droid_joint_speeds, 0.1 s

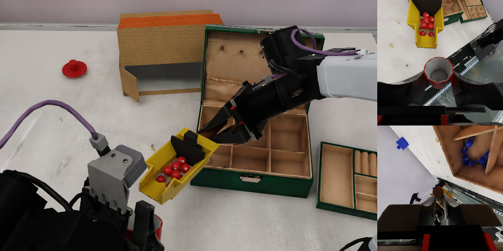R joints 24 90 55 -25 -43 69, 243 -38 139, 6 78 -63, -50 -52 -69, 18. L joints -108 54 39 -41 -47 -62, 39 61 145, 60 -57 -56, -56 -80 22, 60. Camera -246 -5 699, 67 0 -74, 1 -100 1

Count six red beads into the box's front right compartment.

[0.04, -0.15, -0.10, 0.02, 0.09, 0.11, 0.94, 0.03, -0.05, -0.43, 0.71, -0.22, 0.63, 0.42]
